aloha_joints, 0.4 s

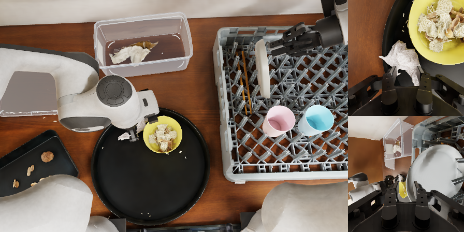R joints -28 15 2 -125 51 100 -99, 476 -282 212, 2 85 -53, -1 -53 -85, 30. L joints -108 -40 109 -158 94 142 -54, 335 147 38, 13 3 -99, -95 -27 -13, 41. Camera 24 28 889, 37 -2 -93, -5 -100 0
[-1.878, -0.692, 1.906, -2.764, 1.647, 2.482, -0.936, 0.48, -0.497, 0.261, 0.036, -2.180, 0.883, 1.745, -1.724, 0.36]

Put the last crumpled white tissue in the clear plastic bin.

[-1.911, -0.708, 1.943, -2.763, 1.692, 2.475, -0.972, 0.00, -0.542, 0.234, 0.001, -2.104, 0.826, 1.630, -1.685, 0.37]
